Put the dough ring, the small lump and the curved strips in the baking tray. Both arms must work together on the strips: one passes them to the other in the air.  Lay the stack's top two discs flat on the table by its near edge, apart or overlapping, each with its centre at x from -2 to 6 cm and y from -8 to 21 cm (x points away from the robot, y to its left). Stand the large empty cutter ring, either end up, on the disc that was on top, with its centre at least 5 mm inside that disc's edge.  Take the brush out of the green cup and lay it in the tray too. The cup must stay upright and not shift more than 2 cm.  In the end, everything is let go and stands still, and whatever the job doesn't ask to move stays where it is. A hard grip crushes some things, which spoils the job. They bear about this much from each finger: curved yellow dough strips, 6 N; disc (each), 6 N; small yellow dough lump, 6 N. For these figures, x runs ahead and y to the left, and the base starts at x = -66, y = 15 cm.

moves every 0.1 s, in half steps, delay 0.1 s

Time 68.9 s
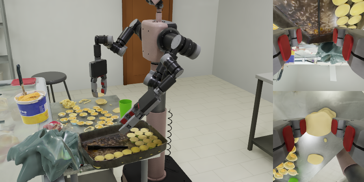C520 R431691758500600500563500578066e453608810 L481676596431572498503500400084e538636644 E500541

hold
hold
hold
hold
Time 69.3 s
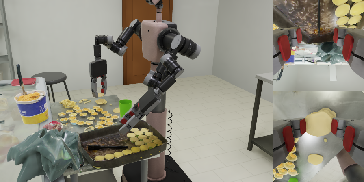C520 R431691758500600500563500578066e453608810 L481676596431572498503500400085e538636644 E500541

hold
hold
hold
hold
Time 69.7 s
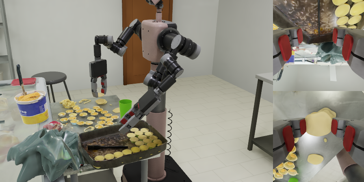C520 R431691758500600500563500578066e453608810 L481676596431572498503500400084e538636644 E500541

hold
hold
hold
hold
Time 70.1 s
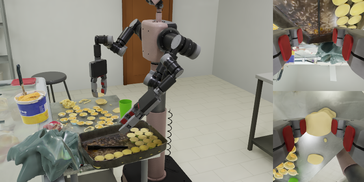C520 R431691758500600500563500578066e453608810 L481676596431572498503500400084e538636644 E500541

hold
hold
hold
hold
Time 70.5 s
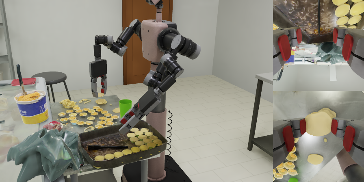C520 R431691758500600500563500578066e453609810 L481676596431572498503500400084e538636644 E500541

R504502499500502500500e501502498
R513506494500508500500e504506499
R524510487500514500500e508510496
R536514481497520501500e512516496
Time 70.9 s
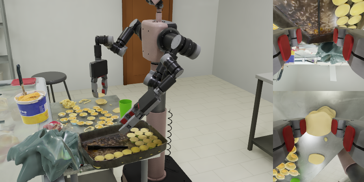C520 R433692757501600500566500575066e454610810 L481676596431572498503500400084e538636644 E500541

R548516477497524501500e516522497
R558518474498526499500e517522493
R565518472496528499500e519524494
R571516472495528496500e520526496
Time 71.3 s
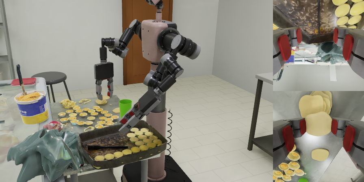C520 R443696752500600498580501560066e457614809 L481676596431572498503500400085e538636644 E500541

R572516476495526496500e521524495
R569512478497524497500e520522497
R562508481498520495500e517516495
R547504487498514495500e513514498
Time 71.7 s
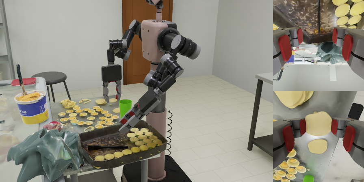C520 R458698747502600495590501543066e461619809 L481676596431572498503500400084e538636644 E500541

R528504493497508497500e508510501
R512502496e504504501
hold
hold
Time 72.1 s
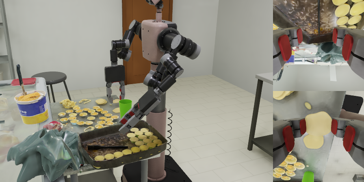C520 R463699745503600492592500539066e463620808 L481676596431572498503500400085e538636644 E500541

hold
hold
hold
hold
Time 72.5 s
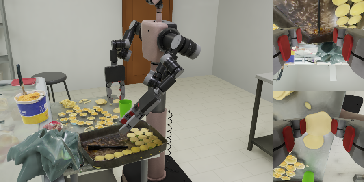C520 R463699745503600492592500539066e463621808 L481676596431572498503500400084e538636644 E500541

R500514500e506506502
R500540500e514520507
R501548503e516522508
R501526503e509512503
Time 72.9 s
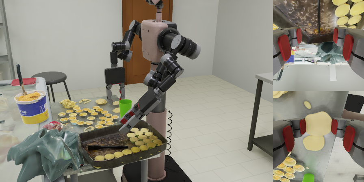C520 R463703745503600492592500539066e464623809 L481676596431572498503500400084e538636644 E500541

R501506503
hold
hold
hold
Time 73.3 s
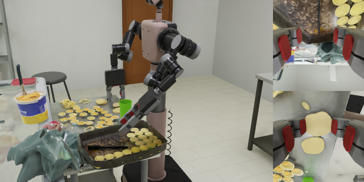C520 R463706745503600492592500539066e465624810 L481676596431572498503500400085e538636644 E500541

hold
R498500499
R499502497501500503500
R501502498501500503510e523508489
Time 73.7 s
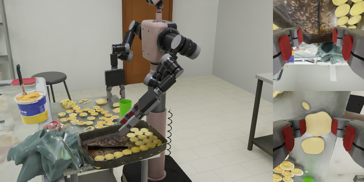C520 R463706745503600492592500539066e465624809 L481676596431572498503500400084e538636644 E500541

R500500500500500500510e525512490
R504500499501500498512
R501500498500500500509
R501486498
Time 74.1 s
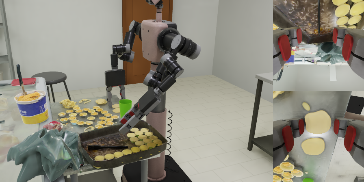C520 R463706745502600493592501539082e468626808 L481676596431572498503500400084e538636644 E500541

R500472500e513498486
R500452500497500497500e510498489
R503440497491500495500
R501448496491500497500
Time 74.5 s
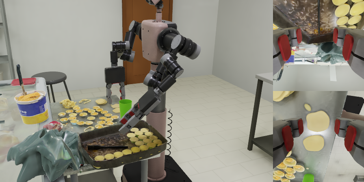C520 R463699745503600491592500539085e469625807 L481676595431572498503500400083e538636644 E500541

R501462498491500497500
R498482499
R497496501
hold
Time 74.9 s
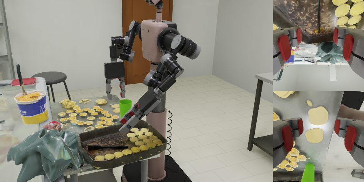C520 R463692745505599486592501539085e468625807 L481676595431572498503500400085e538636644 E500541

hold
hold
hold
hold
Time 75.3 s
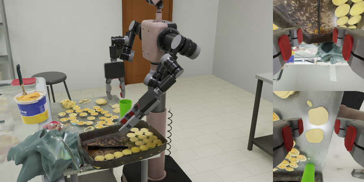C520 R463692745505599486592501539085e468625808 L481676595431572498503500400084e538636644 E500541

R492498504503494503500
R485498507504488506500
R478496507506484506500
R473494510506482508500
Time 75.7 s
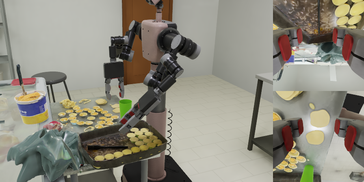C520 R461692746503599489590502544085e467624807 L481676595431572498503500400085e538636644 E500541

R473494512506482508500
R483496507504490506500
R481496506504490506500
R476496509506482508500
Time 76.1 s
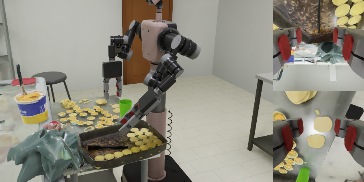C520 R456691748499600492584505554085e465620806 L481676595431572498503500400084e538636644 E500541

R473496510506480508500
R480496508504486506500
R480496508506488508500
R476496509506482508500
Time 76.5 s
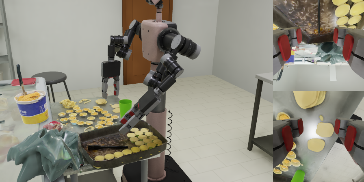C520 R452690749495600496576507564085e463617806 L481676596431572498503500400085e538636644 E500541

R473496510506480508500
R480496510506488506500
R482496509506486506500e506500494
R478496509506482508500e508502496
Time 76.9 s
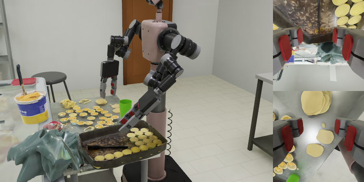C520 R447690751489599499567508573085e461615805 L481676596431572498503500400084e538636644 E500541

R478496509506482508500
R481496506504486506500
R480496508504486508500
R475496510506484508500e504506499
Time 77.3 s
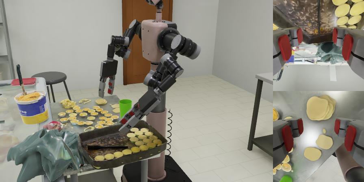C520 R443689753484599501557508581085e461615805 L481676596431572498503500400084e538636644 E500541

R475496510507482509500e508506496
R485496505504486506500
R483496507504486506500
R476496509506482508500
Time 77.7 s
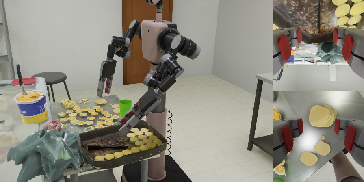C520 R438688755478598503547508588085e462616805 L481676596431572498503500400083e538636644 E500541

R473496512505480510500e508512503
R482496509504488506500e513516498
R487500508504488506500
R478498507503482510500
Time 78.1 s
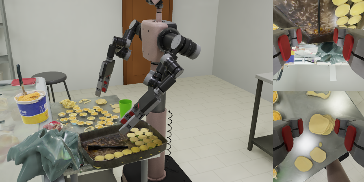C520 R433687757472596504535506593085e462618806 L481676596431572498503500400085e538636644 E500541

R475498510505480510500
R485500507504488506500
R485500507502486507500
R478500509500480511500e531542513
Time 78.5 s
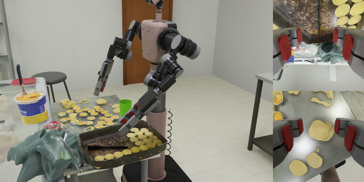C520 R429687758466594502523506597085e465622807 L481676595431572498503500400085e538636644 E500541

R480504510500480511500
R480504510500480513500
R475504510499478515500
R481506510500482511500
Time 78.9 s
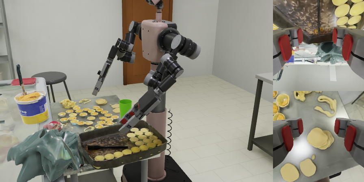C520 R423687760457590496506507600085e471631811 L481676595431572498503500400084e538636644 E500541

R481506510498480512500
R478506509497476516500
R485508512499482510500
R485510512496482511500
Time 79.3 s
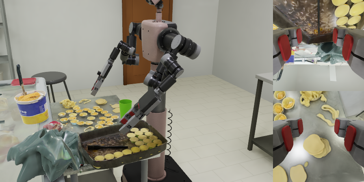C520 R419688762449585488490508599085e479640819 L481676595431572498503500400084e538636644 E500541

R478508509494474517500e544542568
R487510512497482509500
R485510512496484511500
R478508509494476517500e531528592
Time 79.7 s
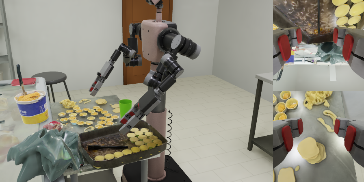C520 R415689762444579476473510596085e485646830 L482676595431572498503500400084e538636644 E500541

R486510514499482510500e542520555
R487510512494484511500
R482510509490476516500
R488514517497484509500
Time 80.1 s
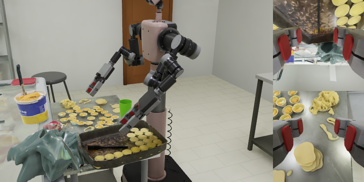C520 R411690762441571462457512589085e491650846 L482676595431572498503500400085e538636644 E500541

R489512513497484509500e537500558
R483508507493478514500e541494576
R488514515494486511500
R489512513496486511500
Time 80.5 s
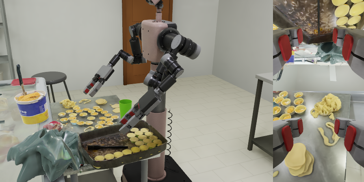C520 R408691764441564451444511582085e495649863 L482676595431572498503500400084e538636644 E500541

R487510508494482511500
R485512512496482511500
R490510509497490508500
R492510510498490506500
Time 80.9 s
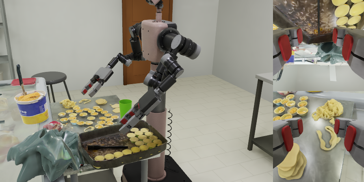C520 R405692764442557441434510574085e496645876 L482676595431572498503500400085e538636644 E500541

R492506506497488508500e488476540
R488508509497488509500
R491508507497490508500
R490508509498492506500
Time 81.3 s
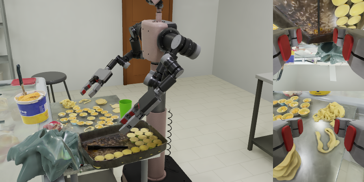C520 R404693765445551434427509568085e495641882 L482676595431572498503500400084e538636644 E500541

R494504504499494504500
R494506504499494504500
R495504502498494506500
R494504506498494506500
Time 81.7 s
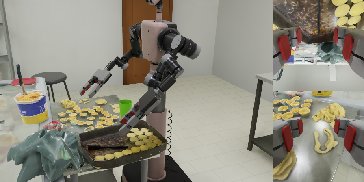C520 R403694765447548431423507564085e494639885 L482676595431572498503500400085e538636644 E500541

R494504504499494504500e492490510
R494504504499494504500
R495502502499494504500
R494504504499496504500
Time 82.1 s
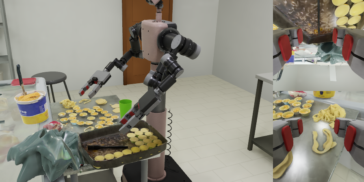C520 R402695766449546427420506560085e493638887 L481676595431572498503500400084e538636644 E500541

R494504504499496504500
R494504504499496502500
hold
R497500501499496504500
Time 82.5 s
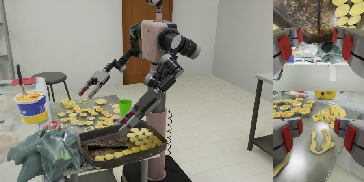C520 R401696766450544425418505558085e492637887 L481676595431572498503500400084e538636644 E500541

R496502501499494504500
R494504504499496504500
R494502504499496504500
R494504504499496502500
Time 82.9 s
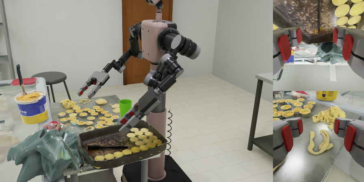C520 R400696767452542423416503555085e491637887 L481676595431572498503500400084e538636644 E500541

R497502501
R499502502
hold
hold
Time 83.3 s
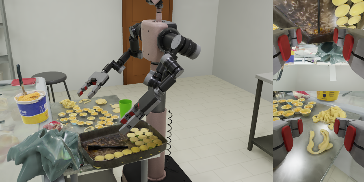C520 R400696767452541422416503553085e491637887 L481676595431572498503500400085e538636644 E500541

hold
hold
hold
L495500502498504499500e498498499
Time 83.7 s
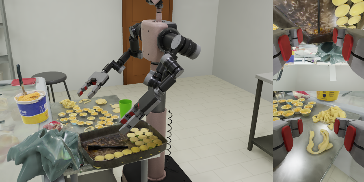C520 R400696767452541422416503553085e491637887 L481676595431572498503500400084e538636644 E500541

L481502506494512498500e494496498
L464502513488522498500e490494499
L447504519482534496500e486492497
L434506525477544494500e482488496
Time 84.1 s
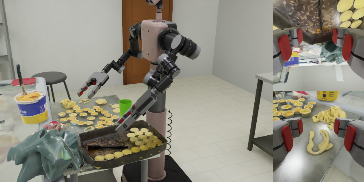C520 R400696766452541422415503553085e491637887 L476677597432573502490494401084e537635644 E500541

L423508532470552494500e477486498
L414510540464560494500e475484500
L409512546458566494500e470482500
L408512550454570492500e468478501
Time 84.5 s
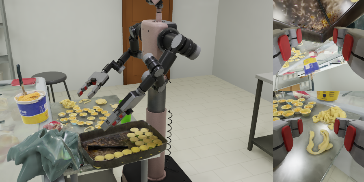C520 R400696766452541422415503553085e491637887 L460679604438578510452472417083e532632643 E500541

L410512551450576493500e464474500
L411510547443580493500e464472500
L414508546439580491500e465472503
L417504543439580493500e464470506
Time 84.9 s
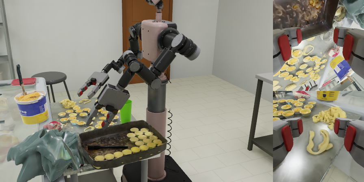C520 R400696766452541422415503553085e491637887 L441681614449585510416453472085e525627643 E500541

L422498536437578492500e465468509
L427494527437576493500e467468510
L431488520437572493500e469470510
L435482515441566494500e473472512
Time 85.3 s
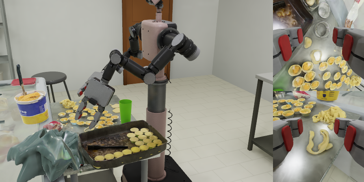C520 R400696767452541422416503553085e491637887 L424681621456589496419462544084e518621645 E500541

L440480513445558493500e477474511
L450478510453550494500e480476510
L459478507462540495500e484482509
L468482506472528496500e489486507
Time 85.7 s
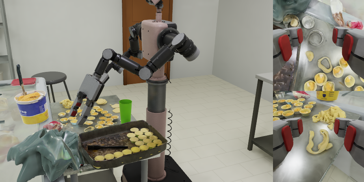C520 R400696767452541422416503554085e491637887 L412677623454587480444489582084e513616647 E500541

L482490504484516498500e494492504
L494496500494506500500e499498502
hold
hold
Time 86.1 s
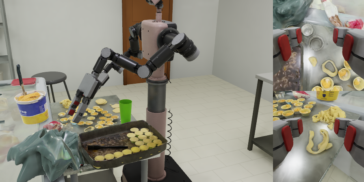C520 R400696767452541422416503554085e491637887 L409675624453585476453499588084e512614648 E500541

hold
hold
hold
hold
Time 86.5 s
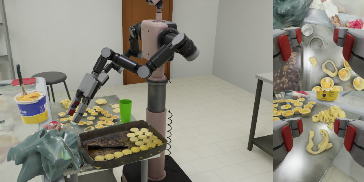C520 R400696767452541422416503554085e491637887 L409675624453585476453499588085e512614648 E500541

hold
hold
hold
hold
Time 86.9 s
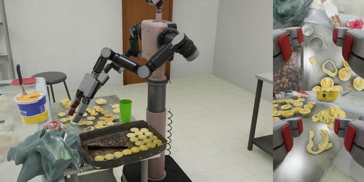C520 R400696767452541422416503554085e491637887 L409675624453585476453499588084e512614648 E500541

hold
hold
hold
hold
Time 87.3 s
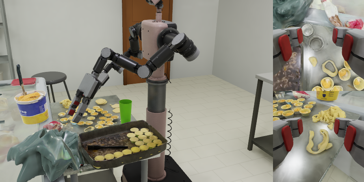C520 R400696767452541422416503554085e491637887 L409675624453585476453499588084e512614648 E500541

hold
hold
hold
hold
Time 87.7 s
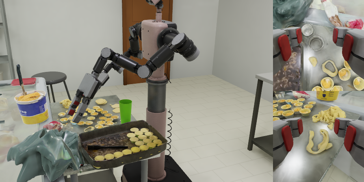C520 R400696767452541422416503554085e491637887 L409675624453585476453499588084e512614648 E500541

hold
hold
hold
hold
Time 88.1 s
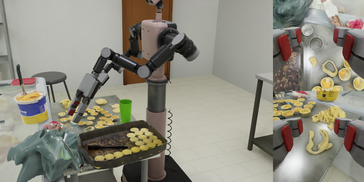C520 R400696767452541422416503554085e491637887 L409675624453585476453499588084e512614648 E500541

hold
hold
hold
hold
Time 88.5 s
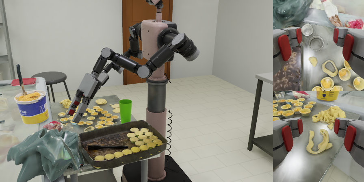C520 R400696767452541422416503554085e491637887 L409675624453585476453499588085e512614648 E500541

hold
hold
hold
hold
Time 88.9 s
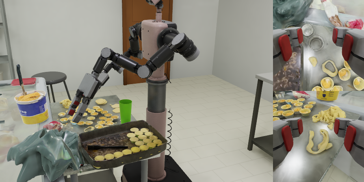C520 R400696767452541422416503554085e491637887 L409675624453585476453499588084e512614648 E500541

hold
hold
hold
hold
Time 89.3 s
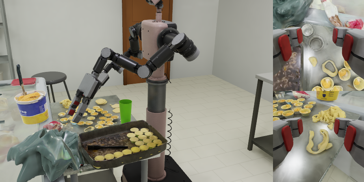C520 R400696767452541422416503554085e491637887 L409675624453585476453499588084e512614648 E500541

hold
hold
hold
hold
